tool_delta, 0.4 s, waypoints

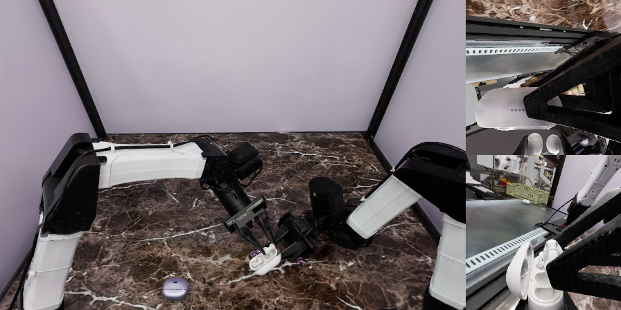R 76 532 296, -84 4 -55, -54 -24 81, 24. L 66 492 293, 57 47 -68, 82 -23 53, 26. Camera 651, -1 64 77, 100 1 0

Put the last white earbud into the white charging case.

R500500500501500500476 L509498508496502501496
